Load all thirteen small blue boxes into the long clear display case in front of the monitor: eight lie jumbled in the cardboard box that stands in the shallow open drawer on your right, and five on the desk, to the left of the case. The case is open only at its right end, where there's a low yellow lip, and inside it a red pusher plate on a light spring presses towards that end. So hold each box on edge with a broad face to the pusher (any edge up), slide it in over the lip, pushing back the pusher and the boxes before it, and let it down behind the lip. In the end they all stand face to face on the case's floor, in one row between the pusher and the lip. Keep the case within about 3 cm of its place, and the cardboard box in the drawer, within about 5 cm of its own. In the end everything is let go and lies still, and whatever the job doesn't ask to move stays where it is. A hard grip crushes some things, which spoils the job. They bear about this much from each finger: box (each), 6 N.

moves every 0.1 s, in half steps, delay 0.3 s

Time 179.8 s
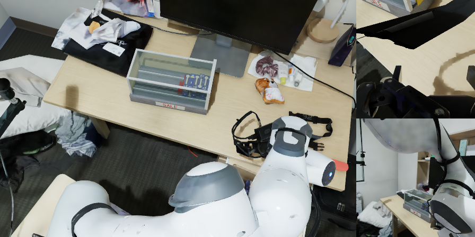C565 R559756350458571557590523538088e517627262

R514482459477522490500
R516480457477524490500
R518482455475526490500
R517482465479522492500
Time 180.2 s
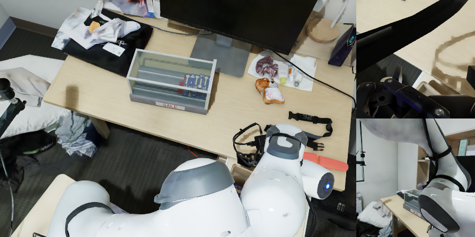C565 R562756339467579552594523524088e512620261

R517486463477522492500
R519488462475524490500
R519490471477520490500
R519492469477520490500
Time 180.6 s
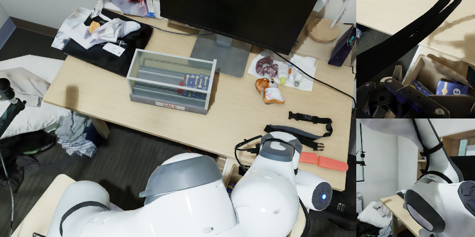C565 R564757326477586546597522507088e507614261

R521496466475520490500
R521496472477518490500
R521502470475518490500
R523506468473520490500
